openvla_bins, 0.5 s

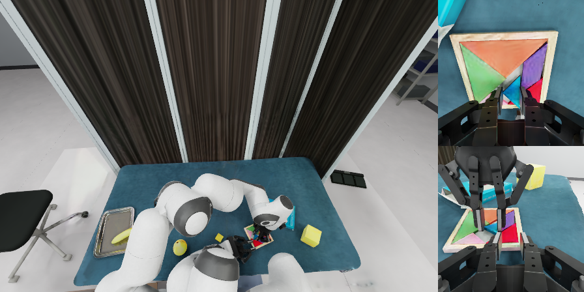R 168 520 973, 88 1 47, 34 68 -65, 26. L 204 481 1002, -26 73 63, 35 68 -64, 23. Camera 1090, -1 -69 -72

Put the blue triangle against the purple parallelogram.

128 128 128 128 128 128 78 128 128 127 128 128 128 22
